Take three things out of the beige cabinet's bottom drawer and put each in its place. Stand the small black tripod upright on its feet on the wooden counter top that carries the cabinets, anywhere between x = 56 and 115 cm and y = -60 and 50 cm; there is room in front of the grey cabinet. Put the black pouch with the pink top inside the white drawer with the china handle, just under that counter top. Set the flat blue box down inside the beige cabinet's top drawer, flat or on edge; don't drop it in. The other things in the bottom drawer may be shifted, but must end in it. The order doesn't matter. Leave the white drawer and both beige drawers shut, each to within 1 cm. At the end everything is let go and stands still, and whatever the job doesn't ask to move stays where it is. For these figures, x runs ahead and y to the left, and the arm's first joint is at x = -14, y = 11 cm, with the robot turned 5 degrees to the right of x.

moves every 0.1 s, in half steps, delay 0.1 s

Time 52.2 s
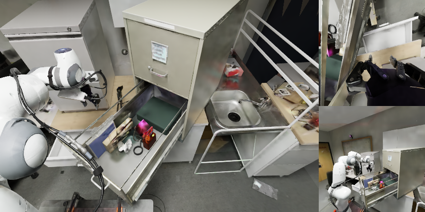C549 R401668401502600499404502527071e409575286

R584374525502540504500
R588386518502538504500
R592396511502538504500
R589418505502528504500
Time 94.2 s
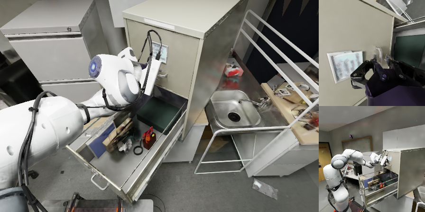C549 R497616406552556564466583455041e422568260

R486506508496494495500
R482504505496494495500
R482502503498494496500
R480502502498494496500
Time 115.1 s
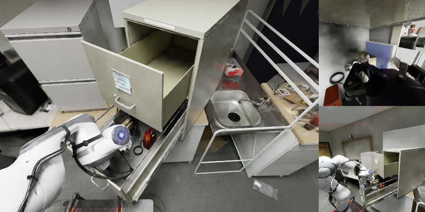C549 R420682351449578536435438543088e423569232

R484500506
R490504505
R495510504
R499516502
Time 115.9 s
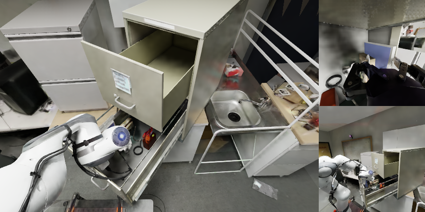C549 R418683351447577536436436542088e424569233

R501512503
R501512503
R501512503
R501512503
R501512503
R501512503
R504514500
R508516498
R512516496495498497500
R514516492495498497500
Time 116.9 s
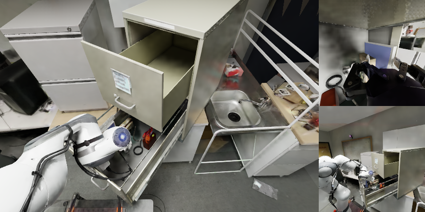C549 R418684351447576536436436542088e424569234

R518514490494498494500
R522514488494498494500
R524514484493498493500
R526512486491498492500
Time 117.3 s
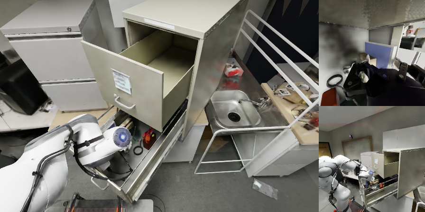C549 R419684351447577536436436542088e424569234

R523514486489498491500
R519516486489500491500
R515518488488500490500
R514520490487500487500
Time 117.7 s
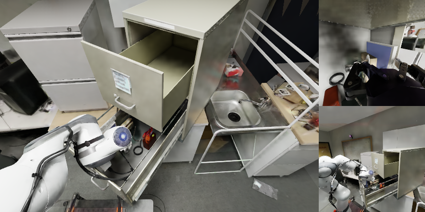C549 R421684350449578535434438542088e424569233

R513518491488500490500
R513518491489500491500
R513516491490502494500
R513516491490502494500
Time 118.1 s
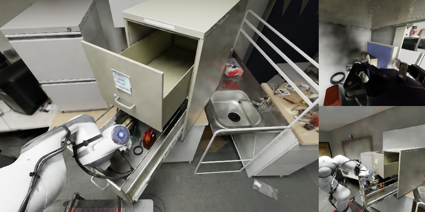C549 R420684350450580534433440543088e423569233

R513516491490502494500
R511516493492500495500
R508514495495500497500
R506510499
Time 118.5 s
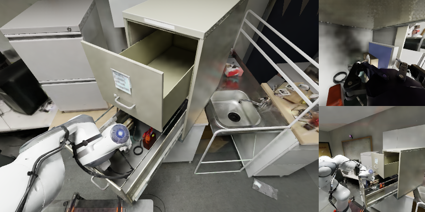C549 R421685349452582532432442545088e422569234

R503506499
hold
R500496504
R501494506
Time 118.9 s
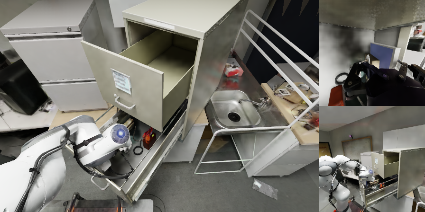C549 R422687348453583531431444546088e422568235

R501492506
R501492506
R501494506
R500494504
R499496502
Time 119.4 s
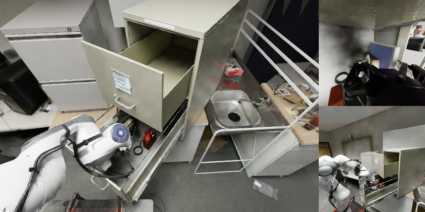C549 R422687349453583531431444545088e422568235

hold
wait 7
R498498499498500496493
R498498499495500492493
R498498499493500489495
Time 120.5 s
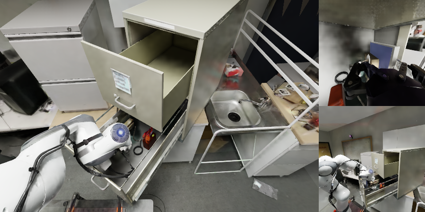C549 R422686349453583531431444546084e422568235

R501498498492500486500
R504498500491500485500
R507496500491500485500
R507496500491502485481
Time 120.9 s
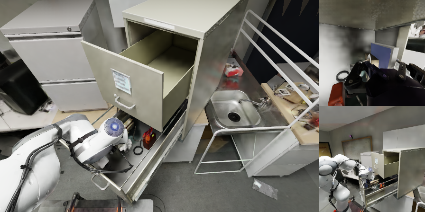C549 R421686349458587526427451548081e420568235

R507496500491502485481
R506496499491500485483
R507496497491500485493
R507496497491500485500
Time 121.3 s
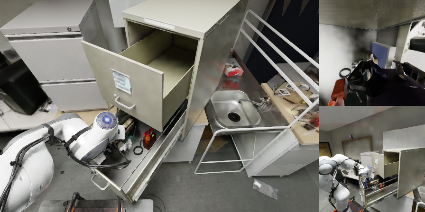C549 R421685350465591522424459550062e418568235

R505494496491500485500
R505492496491500487482
R503492495490500489482
R503492495492500490485
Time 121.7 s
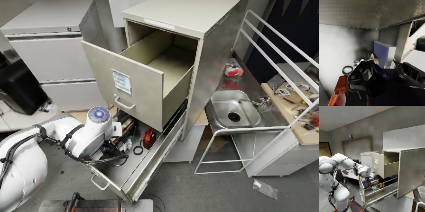C549 R422685350473594519421466552055e416568236

R504494493491500492494
R503496492492500495500
R503496492495498497500
R502498494496498500460
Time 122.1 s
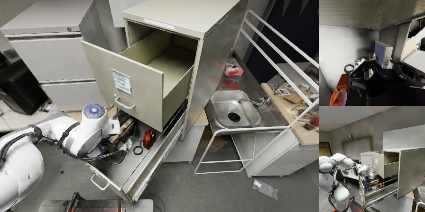C549 R422684350477596517420471553044e415568236

R503498492496498500460
R503498492496498500460
R503500495497500501469
R502500497497500501478
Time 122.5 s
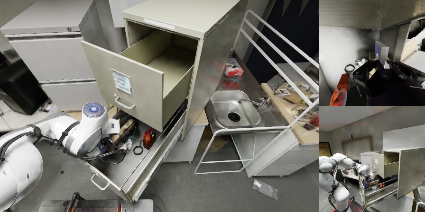C549 R422684349477596516420472553022e415568236

R501500498500500500479
R500500500500500500479
R500500500500500500479
hold
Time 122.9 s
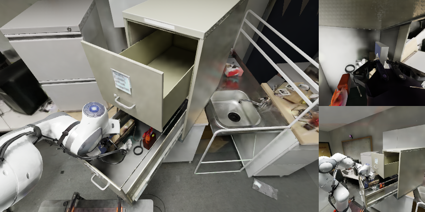C549 R422684349477596515420472553022e415568236

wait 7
R500488500
R499478497502500501490
R498466496
R498458496503500502490
R494446491
R490440486
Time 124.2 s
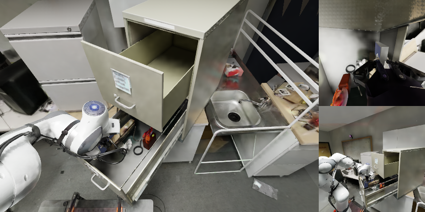C549 R422681348476596514420472553022e414568234

R486438481
R482436479
R480432476
R481428474
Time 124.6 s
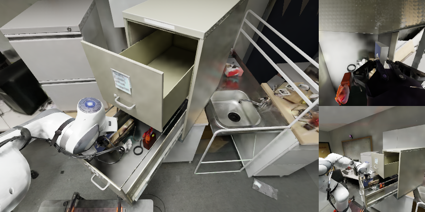C549 R420675345475596514420472553022e413570227

R481422474504500498490
R484416476
R488404481502500494490
R491394487501502491490
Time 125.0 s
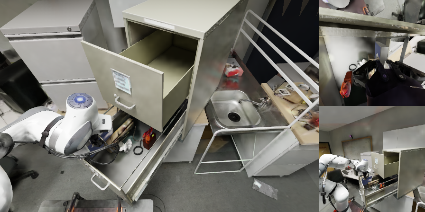C549 R418665341476596513420473553022e411573218

R498378492498502489490
R503366495497500486490
R508352498494500484490
R512344500493500481490
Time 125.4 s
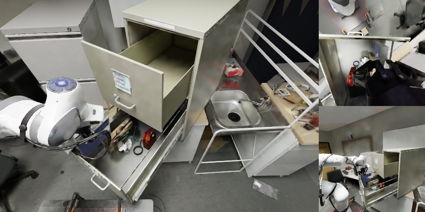C549 R418649338482598510418480554022e409575213

R511340502491500480490
R511338505488500481490
R511338509488498481490
R512340515487498483490
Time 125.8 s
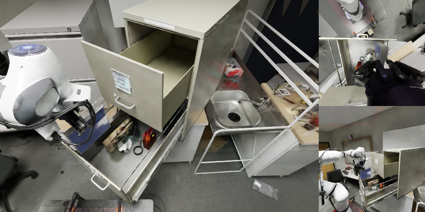C549 R420626334493600505417492556022e407575214

R508386521491498487490
R503432528494498494490
R501472529
R499490523
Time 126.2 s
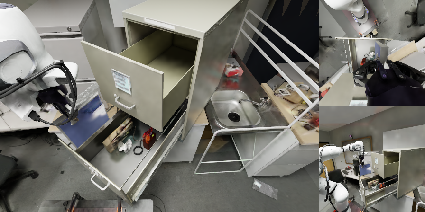C549 R421610334500600501417500556022e407572220

R499494521
R497492517
R496490514
R496492510
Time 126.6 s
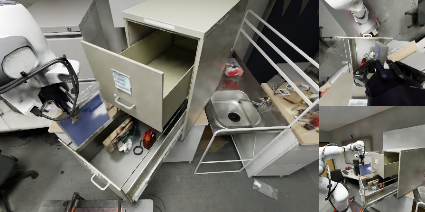C549 R421610336500600500417500556022e407571222

R497496505
hold
hold
hold
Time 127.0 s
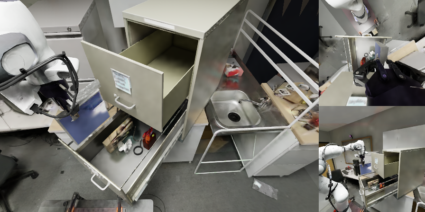C549 R421609337500600500417500556022e408571223

hold
hold
hold
hold
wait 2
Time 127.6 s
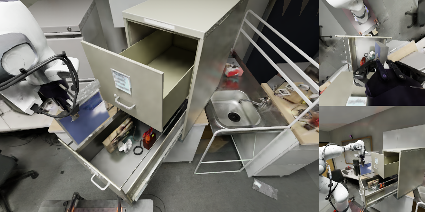C549 R421609337500600500417500555022e407571223

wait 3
R498472496503512499490
R499442494506524499490
R498402492509538496490
R498372492512548496490
R504362490515554495490
R507366493515556495490
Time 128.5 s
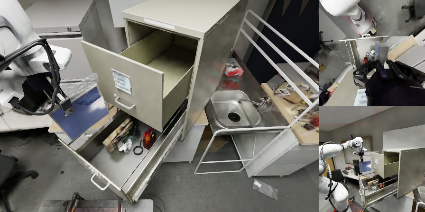C549 R421597335502600504426498567022e407571223

R516384494520556498490
R524402496522554502490
R530416498526554504490
R535424494528552504490
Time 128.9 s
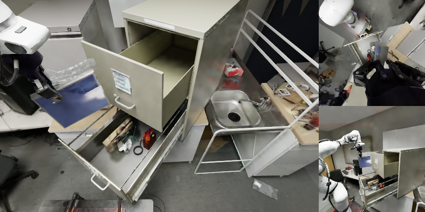C549 R423580333504599514445491583022e404571223

R536426492532552506490
R536426492535552505490
R539426494537552505490
R541426495537552505490
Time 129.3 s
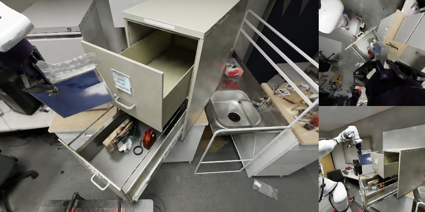C549 R427570330507597525466479591022e401573221

R540426497537550505490
R542426498537550505490
R542426501537550505490
R543424499539552506490
